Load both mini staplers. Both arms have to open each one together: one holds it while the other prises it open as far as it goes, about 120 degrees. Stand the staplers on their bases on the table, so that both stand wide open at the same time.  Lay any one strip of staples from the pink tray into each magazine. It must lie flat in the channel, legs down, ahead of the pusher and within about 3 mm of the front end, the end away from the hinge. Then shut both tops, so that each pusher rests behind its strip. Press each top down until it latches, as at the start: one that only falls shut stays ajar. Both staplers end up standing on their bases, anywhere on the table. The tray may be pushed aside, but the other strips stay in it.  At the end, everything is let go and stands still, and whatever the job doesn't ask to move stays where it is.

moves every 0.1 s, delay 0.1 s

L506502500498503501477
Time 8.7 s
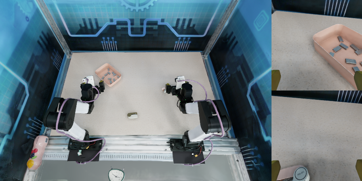C561 R567718388490541591599494514094 L428716389493535593599495510093

L512504500496505503477
L523507500493510505488
L534508501491515507500
L542506500490519509500
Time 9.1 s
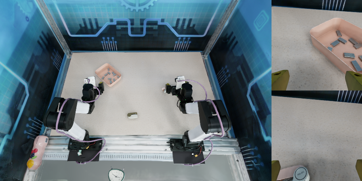C561 R567718388490541591599494514094 L431719388496540592600497506071

L545506498489521510500
L546507493488522511500
L546506489487523512500
L544504486488523511500
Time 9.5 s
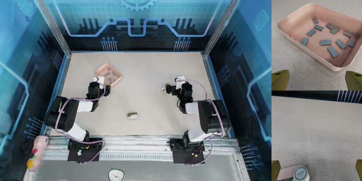C561 R567718388490541591599494514094 L445723387510552585599505486071

L543502483489523511500
L541501479489524511500
L541500477489524511500
L539498474489525510500
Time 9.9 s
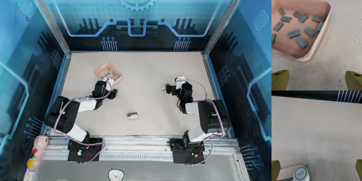C561 R567718388490541591599494514094 L458726382522564574592512463071

L538496471490525510500
L535495467490525510500
L534495465490525510500
L531493463490525510500
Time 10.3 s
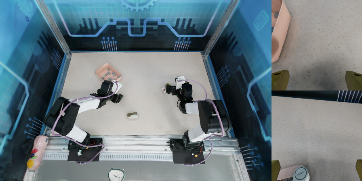C561 R567718388490541591599494514094 L469727373531574560579515441071

L528492461490525509500
L525491458489526509500
L523490455489526509500
L520489453489526509500
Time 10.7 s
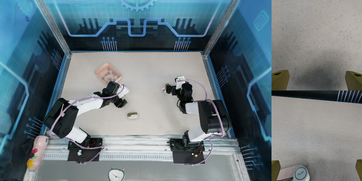C561 R567718388490541591599494514094 L478727363536583543561514422071

L518488450489526508500
L513486451490525508500
L509486455491523507500
L506486461492520506500
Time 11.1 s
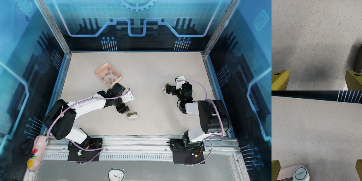C561 R567718388490541591599494514094 L484725350537589526540510409071

L503488472494513504500
L501488476495511503500
L501488478495510502500
L502486479496510501500
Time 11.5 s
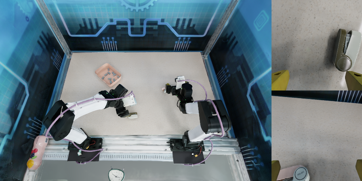C561 R567718388490541591599494514094 L485725342535592516528506404071

L503486481496510501500
L503486482497509501500
L503487485498508500500
L502488485497507500500
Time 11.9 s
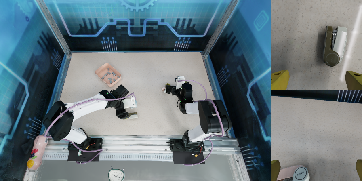C561 R567718388490541591599494514094 L486724339534593511521503402071

L501487485497507500500
L502486485497507500500
L502487487498506499500
L502488489499505499500
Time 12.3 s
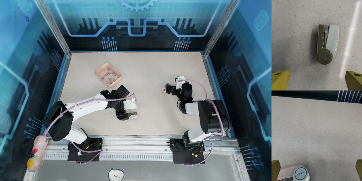C561 R567718388490541591599494514094 L486723336533594507518502402071

L501489492499504499500
L501489492499504499500
L501490493499504499500
L501489493499503499500
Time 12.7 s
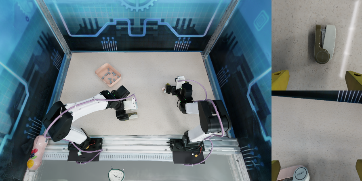C561 R567718388490541591599494514094 L486723335533594507516501401071

L501491495
L501494496
L500498497
hold
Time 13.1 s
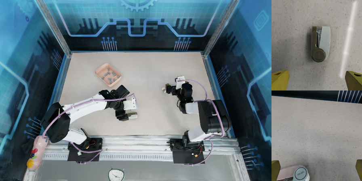C561 R567718388490541591599494514094 L487720334534594506514501401071

hold
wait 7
L505508501
L509517500500501500500
L512525501
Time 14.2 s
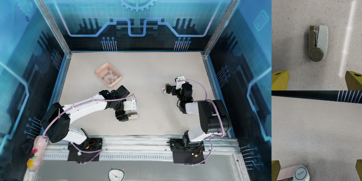C561 R567718388490541591599494514094 L487720333534594505513500401071

L512532503
L508532502
L505530502
L504526502
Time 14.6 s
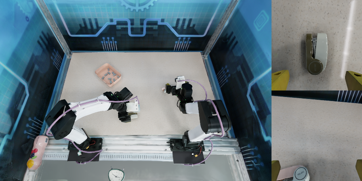C561 R567718388490541591599494514094 L491725333535594504510501401071

L503525502500497501500
L501525501500497501500
L500523501499497501500
L499522501499497502500
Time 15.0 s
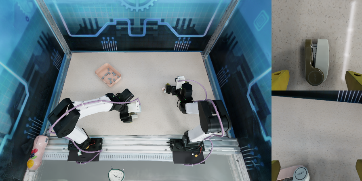C561 R567718388490541591599494514094 L493728334536593504510501400071

L499522501499497502500
L499523500499497502500
L498522499499497502500
L496520499499497502500
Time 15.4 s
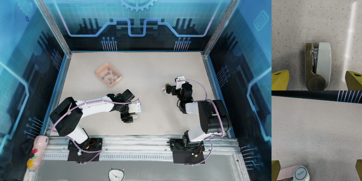C561 R567718388490541591599494514094 L494730334536593505510501400071

L495517499499497503500
L495516500499497503500
L494516499499497503500
L494516499499497503500
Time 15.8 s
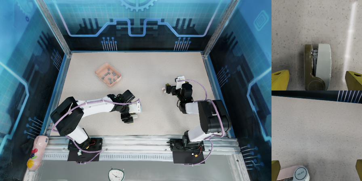C561 R567718388490541591599494514094 L494731334537593505510501401071

L494513499499497503500
L496508501
L499503502
hold
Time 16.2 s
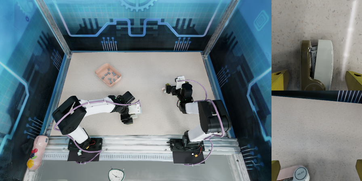C561 R567718388490541591599494514094 L493735334534594504512500401071

hold
hold
hold
L499500499500501500495
L499500499500501500495
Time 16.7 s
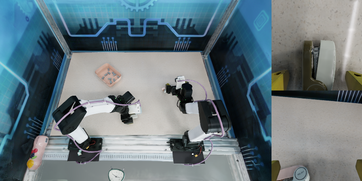C561 R567718388490541591599494514094 L493735334534594505513501401070

L500500499500501500490
L500499500500501500490
L501499500500500500490
L501499500500500500490
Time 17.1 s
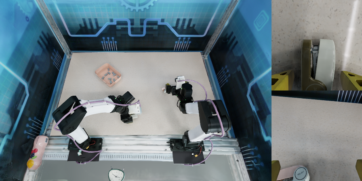C561 R567718388490541591599494514094 L493735334534594505513501401057

L501499500500500500490
L500499500500500500490
L500499500500500500490
L500499500500500500490
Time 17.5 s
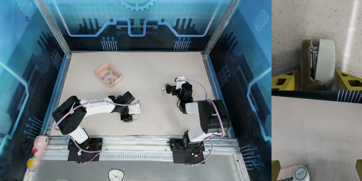C561 R567718388490541591599494514094 L493735334534594505513501401042

L500499500500500500490
L500499500500500500490
L500499500500500500490
L500499500500500500490
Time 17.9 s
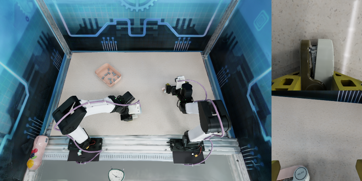C561 R567718388490541591599494514094 L493735334534594505513501401031

L500499500500500500495
L500499500500500500495
L501499500500500500495
L500499500500500500505
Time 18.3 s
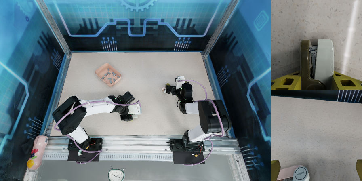C561 R567718388490541591599494514094 L493735334534594505513501401031

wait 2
R495499501500497499460 L499490500
R490499501501494498460 L497480500
R482498501502488496478 L496465501498497499500
R473496502503483494500 L496452504497494498500
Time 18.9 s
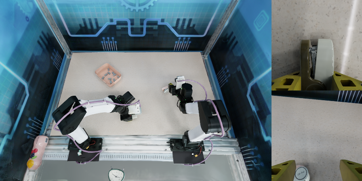C561 R567718388489541590599493516054 L492734333533594504513500401031

R474496502503484495500 L497457504498494498500
R468492503505481494500 L495463504493488498500
R464489504507477493500 L493469502488482500500
R458486503509474492500 L494469503485477499500
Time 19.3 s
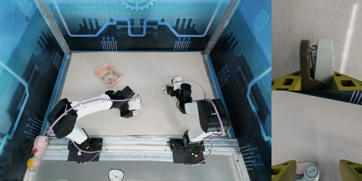C561 R561719387478542588595488529053 L493722335534594505518499402031

R455483503510472492500 L497467504484475498500
R454482500512471493500 L496470503483475498500
R455482499513471493500 L495471501482474499500
R456483496514471493500 L495473500481474500500
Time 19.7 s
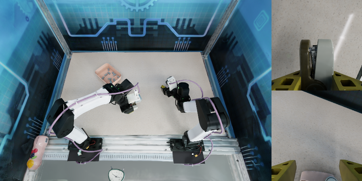C561 R550718387461540583584480550053 L492712338535594503539488409031

R456481495515471493500 L494475499481474500500
R456478494517471494500 L493479499481476501500
R457477493517471495500 L493481498482477501500
R458478490518471495500 L494486497485482501500
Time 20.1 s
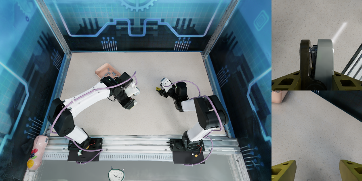C561 R540717384443537574568470567053 L492704340535594499559477422031

R459479488518471496500 L495489496488486500500
R460479486519471496500 L496494496491491500500
R461480485519471497500 L497496497493494500500
R463479483520472498500 L499497499495496499500
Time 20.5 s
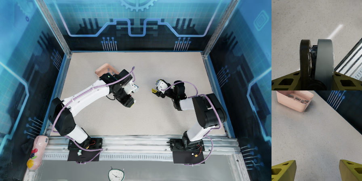C561 R530714380428532562548459577053 L491701340535594496568472432031

R464480481520472498500 L500497500496497499500
R466481479520472499500 L500498501496497499500
R467481478520472500500 L500498501496497498500
R469482477520473500500 L500498501497498499500
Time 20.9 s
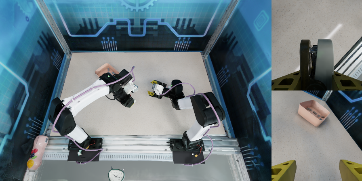C561 R521711375416526547528446580053 L491701339535594495569471434031

R470482475520473501500
R472482474521473502500
R474484474521473503500
R477485473521473503500
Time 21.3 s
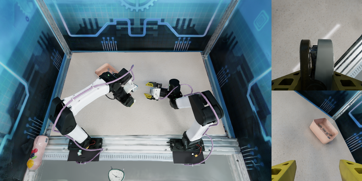C561 R514708369407520530510434574053 L491700340535593493570469435031

R478485471521473504500
R480484470521474505500
R481486469520474505500
R486489477515480504500
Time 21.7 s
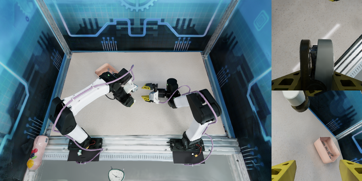C561 R508705362402514511496422562053 L491700339535593493570469435031

R489490479514482505500
R491492480512483505500
R491494480511483504500
R492494484509486503500
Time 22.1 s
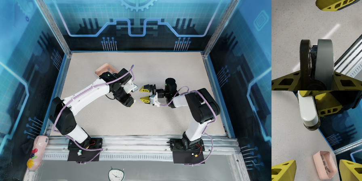C561 R506703357401510498490414551053 L491700339535593493570469435031

R493494486508488503500
R494497486505489503500
R494497485505488503500
R494497486505489503500
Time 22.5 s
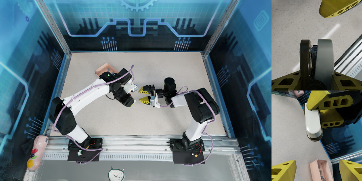C561 R505701353401508490489410543053 L491700339535593493570469435031

R495496487506489503500
R495496488506490503500
R496497491504492502500
R496499493502493501500
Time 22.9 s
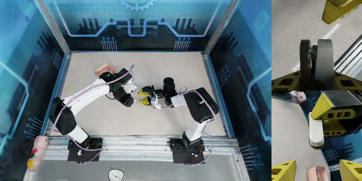C561 R504701351402506483488408537053 L491700339535593493570469435031

R497499495500495501500
R497500496499495500500
R497501495498496500500
R497501495498496500500
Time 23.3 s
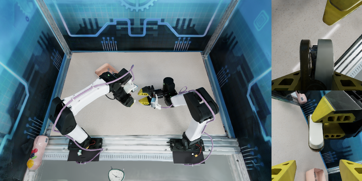C561 R504700350402505481488407534053 L491700339535593493570469435031

R498502496498497500500
R499501498
hold
hold
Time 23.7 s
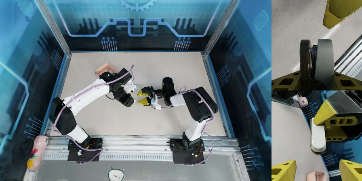C561 R503700349402505479488407534053 L491700339535593493570469435031

hold
hold
hold
R492500498502501500500
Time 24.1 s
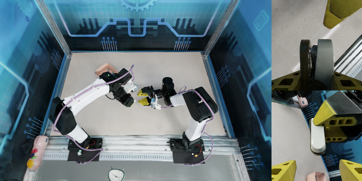C561 R503700349403505478487407535053 L491700339535593493570469435031

R485499496504502500500
R486499497504503500500
R486500502504504500500
R488501505503505500500
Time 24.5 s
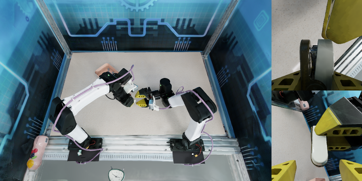C561 R499700346403505476486407533053 L491700339535593493570469435031

R487501505502505500500
R488500505502505500500
R490499506503505501500
R491498507503505501500
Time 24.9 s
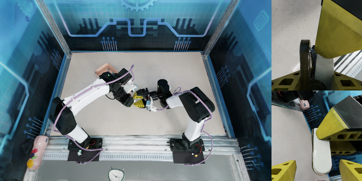C561 R496701345403506476486407533053 L491700339535593493570469435031

R490498506502505501500
R490498506502504501500
R492498506502504501500
R495498507503504501500
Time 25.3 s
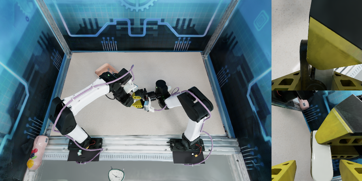C561 R493701345403506476486407533053 L491700340535593493570469435031

R498498507503504501500
R499498507503504501500
R499498507503504501500
R499498507503504500500
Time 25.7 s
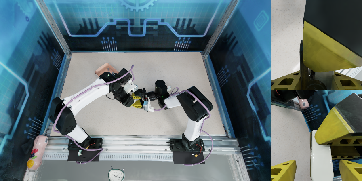C561 R493701345403506477486407533053 L491700340535593493570469435031

R499498506502503500500
R499499504
R500499502
hold
